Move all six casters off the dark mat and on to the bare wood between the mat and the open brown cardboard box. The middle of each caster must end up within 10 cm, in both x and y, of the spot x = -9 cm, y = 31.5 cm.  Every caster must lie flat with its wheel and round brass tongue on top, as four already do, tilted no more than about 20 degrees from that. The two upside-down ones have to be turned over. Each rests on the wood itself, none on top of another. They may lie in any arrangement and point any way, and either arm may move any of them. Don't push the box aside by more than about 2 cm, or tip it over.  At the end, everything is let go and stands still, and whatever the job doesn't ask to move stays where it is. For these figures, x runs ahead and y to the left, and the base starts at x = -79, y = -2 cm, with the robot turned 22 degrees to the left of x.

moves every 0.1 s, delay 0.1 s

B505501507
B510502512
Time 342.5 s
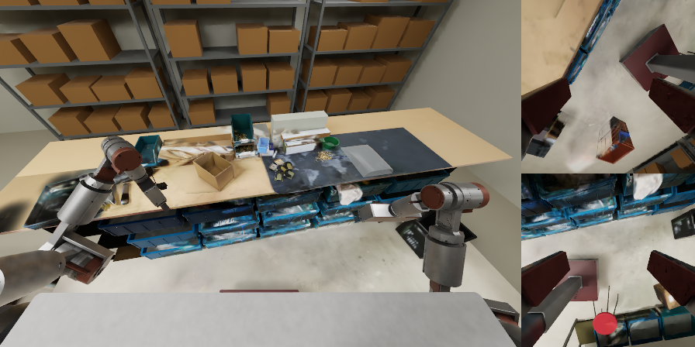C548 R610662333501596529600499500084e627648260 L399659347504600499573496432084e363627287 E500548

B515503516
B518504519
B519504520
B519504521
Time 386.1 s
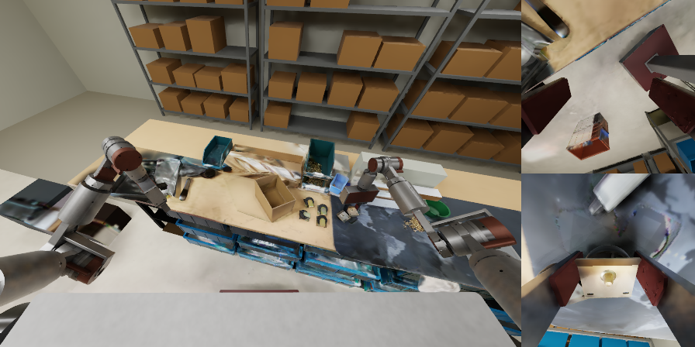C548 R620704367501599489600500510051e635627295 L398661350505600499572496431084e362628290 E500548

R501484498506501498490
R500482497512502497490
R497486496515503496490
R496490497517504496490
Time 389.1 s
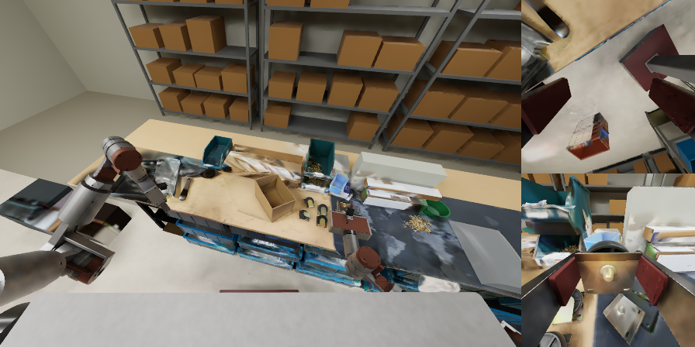C548 R596681360526516595597498474051e628652227 L398661350505600499572496431084e362628290 E500548

R410521467502500500490e440515501
R402504465506498500490e437512502
R410490468509497500490e445507501
R442488479507497501490e465503501
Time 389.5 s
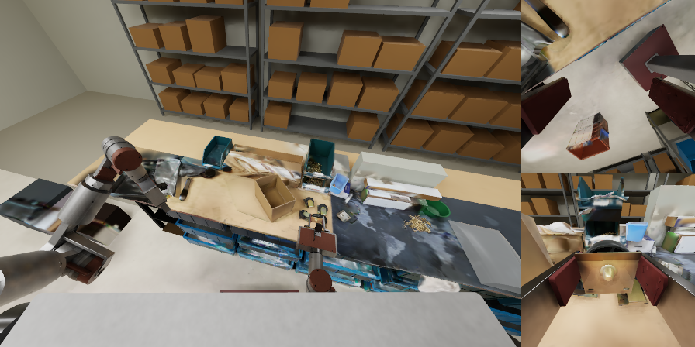C548 R558685346524509597597500476051e609657227 L398661350505600499572496431084e362628290 E500548

R476493492e487501500
R496499498
hold
hold
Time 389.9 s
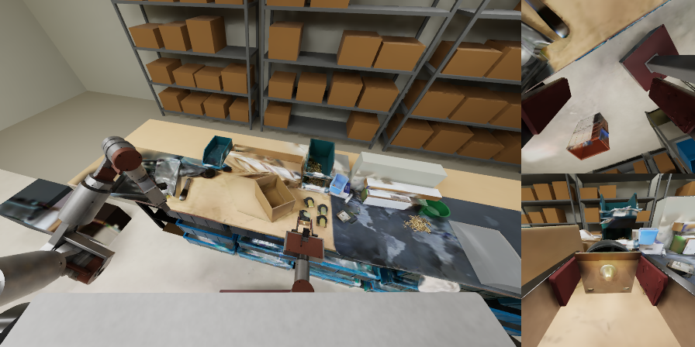C548 R552683343522507597597501477051e601658227 L398661350505600499572496431084e362628290 E500548

hold
R500506500499501500490
R499512500
R499513500499501500490
R500512500e488500494
R499511500499501500490e487499493
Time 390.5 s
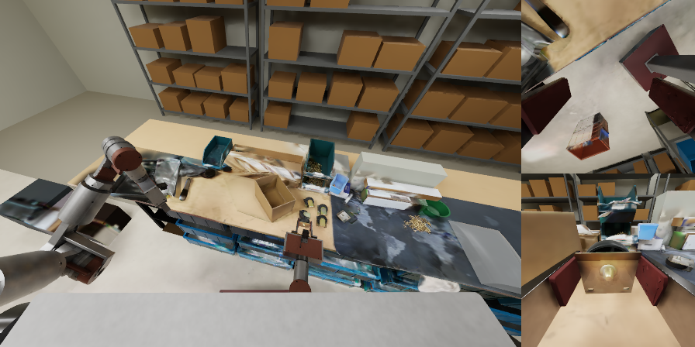C548 R552688344524508597597501476051e599658228 L398661349505600499572496431084e362628290 E500548

R499511500
R499508500
R500507500
R500508500e492499497
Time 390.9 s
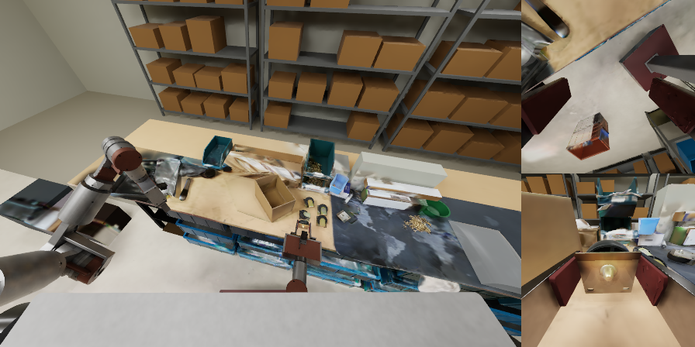C548 R552692343525509596597501475051e596657226 L398661350505600499572496431084e362628290 E500548

R499507500e492499496
R499506499
R500503500
R500503500
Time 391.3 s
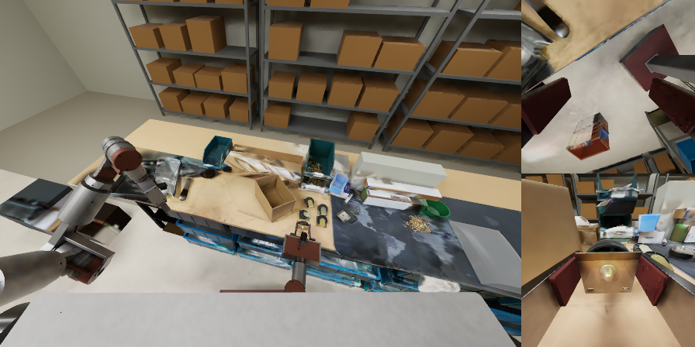C548 R552694344525509596597500475051e595657226 L398661350505600499572496431084e362628290 E500548

R500505500
R499505500
R499504500
R500503500e494499497
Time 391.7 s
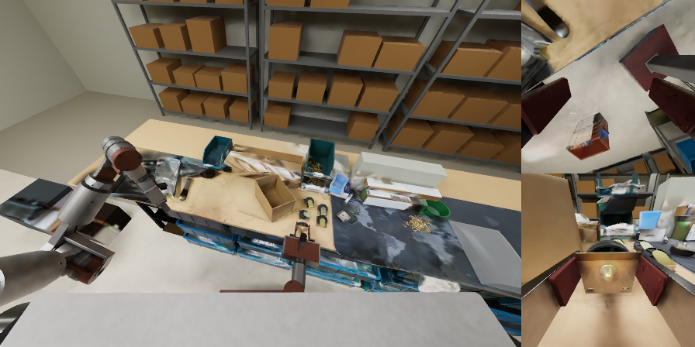C548 R552697343525509596597501475051e594657226 L398661350505600499572496431084e362628290 E500548

R500502500e494499496
R500503500
R500503500
R499502500
